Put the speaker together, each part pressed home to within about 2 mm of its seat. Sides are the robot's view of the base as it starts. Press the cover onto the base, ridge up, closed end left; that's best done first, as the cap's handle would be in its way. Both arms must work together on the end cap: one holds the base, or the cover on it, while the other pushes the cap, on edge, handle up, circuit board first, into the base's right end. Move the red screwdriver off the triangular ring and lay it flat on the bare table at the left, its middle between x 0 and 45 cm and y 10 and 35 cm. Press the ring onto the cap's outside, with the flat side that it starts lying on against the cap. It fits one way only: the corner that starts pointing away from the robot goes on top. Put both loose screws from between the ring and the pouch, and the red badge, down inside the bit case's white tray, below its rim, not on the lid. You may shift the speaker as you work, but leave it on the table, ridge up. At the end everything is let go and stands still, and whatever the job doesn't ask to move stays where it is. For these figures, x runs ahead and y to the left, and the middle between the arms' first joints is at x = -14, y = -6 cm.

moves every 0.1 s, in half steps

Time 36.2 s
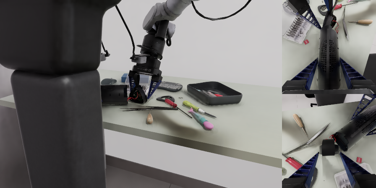C519 R499575446471586459416498555073e539471425 L464574443562578506510501400073e367515405

R496496497497536502490
R495496498497534502490
R493496499497534504490e533506473
R496496500499536503490e535506469
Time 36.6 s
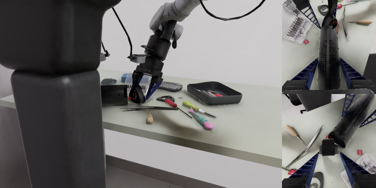C519 R498574446460585466434499575073e546471420 L464574443562578506510501400073e367515405

R493496499500534504490
R493496499497534504490
R493498499497534504490
R493498499499534503490
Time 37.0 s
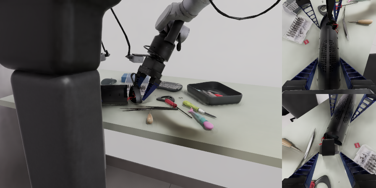C519 R497574446451584477456498590073e552470414 L464574443562578506510501400073e367515405

R492498498497534502490
R489498497497534502490
R487498498499534503490
R488500495499534503490
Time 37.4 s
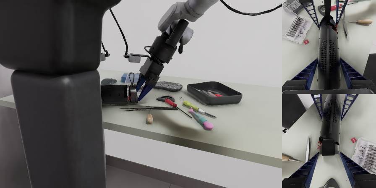C519 R495574446445583490481499598073e556469410 L464574443562578506510501400073e367515405

R491500496498526501490
R494500497498516501490
R497498499500506500490e507508487
Re505510488
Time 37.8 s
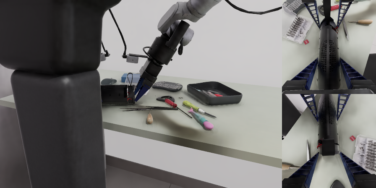C519 R493575446444583495492500600073e558469407 L464574443562578506510501400073e367515405

hold
hold
hold
hold
hold
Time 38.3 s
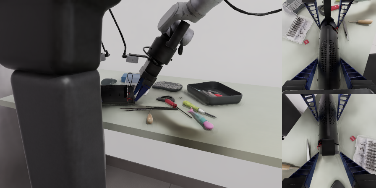C519 R493574445444583495491500600073e558469406 L464574443562578506510501400073e367515405

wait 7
R496500500500502500490
R492502498
R486502496
R484502495
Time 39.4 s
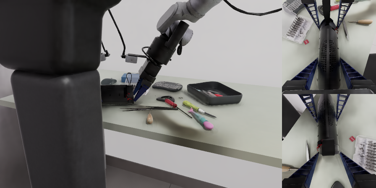C519 R492574446444583496493500600073e558469407 L464574443562578506510501400073e367515405

R482500496
R484500495
R487500498e500510496
R487500498e500512496
